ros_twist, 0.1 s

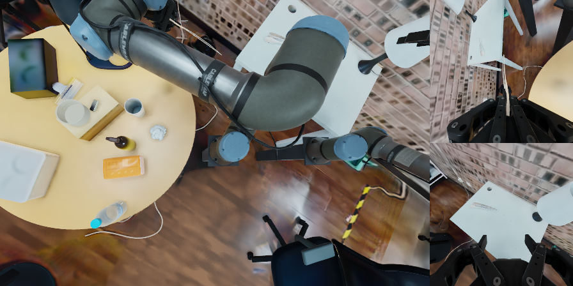R 371 -335 423, 48 0 -88, 0 -100 0, 88. L 453 506 285, 30 -54 -79, -71 43 -56, 4. Camera -64 464 880, 12 -16 -98, -1 -99 16

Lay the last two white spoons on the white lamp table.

right_twist: {linear: {x: 0.000, y: 0.000, z: 0.000}, angular: {x: 0.00, y: 0.00, z: 0.00}}
right_gripper: {position: 0.088}
left_twist: {linear: {x: 0.122, y: -0.241, z: -0.054}, angular: {x: -0.21, y: 0.15, z: 0.03}}
left_gripper: {position: 0.000}
